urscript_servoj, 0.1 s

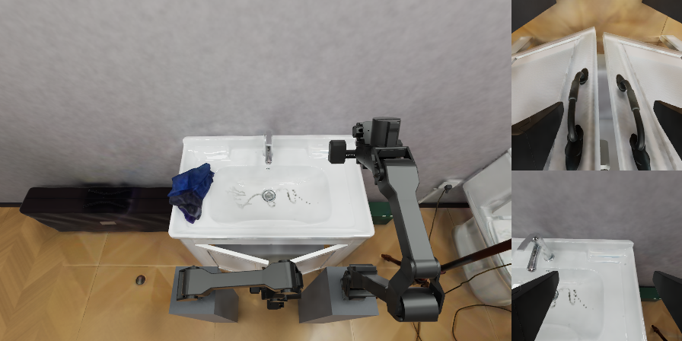R joints 1 70 75 -45 0 0, 353 -243 374, 77 1 -64, 2 -100 0, 86. L joints -87 174 65 20 -22 93, 78 -8 -250, 37 1 -93, -1 100 1, 85. Camera -117 28 1015, 52 3 -86, 1 -100 -3
servoj([0.0174, 1.2224, 1.3012, -0.7775, -0.0010, -0.0013]) # right
rq_move(0) # right
servoj([-1.5170, 3.0366, 1.1341, 0.3408, -0.3802, 1.6154]) # left
rq_move(2) # left

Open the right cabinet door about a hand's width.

servoj([-1.5294, 2.9672, 1.0788, 0.3225, -0.3816, 1.6017]) # left
rq_move(0) # left
